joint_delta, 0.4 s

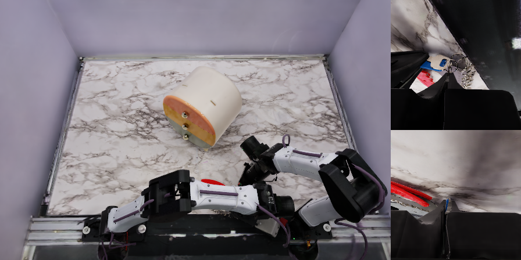R joints 35 84 33 -33 -22 65, 109 -109 12, -15 37 -92, -50 -83 -25, 4. L joints -87 130 104 -67 -9 29, 67 -86 34, 17 6 -98, -88 45 -12, 2. Camera -164 38 965, 49 0 -87, -1 -100 0

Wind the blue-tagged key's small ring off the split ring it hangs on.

R497483499534489460496 L507541533431471496498
